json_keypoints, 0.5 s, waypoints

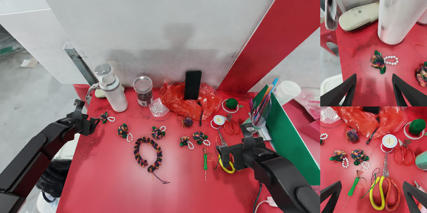R 360 -230 148, 59 16 -79, 26 -97 0, 99. L 494 335 80, 65 -20 -73, -31 -95 -2, 58. Base. Camera 223 20 662, 50 1 -87, 1 -100 -1
{"right": {"points": [288.3, -248.6, 242.9, 344.3, -172.3, 148.2, 374.9, -287.0, 148.2]}, "left": {"points": [416.0, 358.3, 167.7, 482.2, 297.7, 79.1, 506.1, 371.6, 80.4]}, "base": [0.0, 0.0, 0.000]}

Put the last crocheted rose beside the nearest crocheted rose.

{"right": {"points": [288.4, -248.4, 242.8, 344.1, -171.5, 148.1, 375.0, -287.4, 148.1]}, "left": {"points": [411.9, 328.1, 154.0, 494.2, 277.4, 72.6, 504.4, 355.8, 72.5]}}
